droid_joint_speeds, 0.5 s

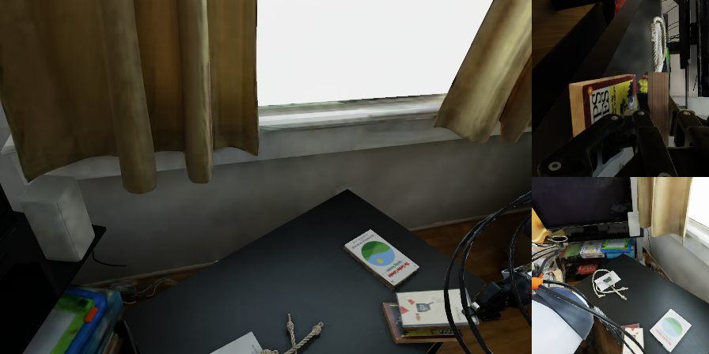R joints -60 91 0 -68 31 91 -71, 291 -242 84, 3 94 -35, 16 34 93, 18. Camera 24 450 862, 73 -32 -60, -35 -93 6

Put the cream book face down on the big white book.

[0.30, -0.67, -0.01, -0.84, -0.20, 0.44, -0.14, 1.00]
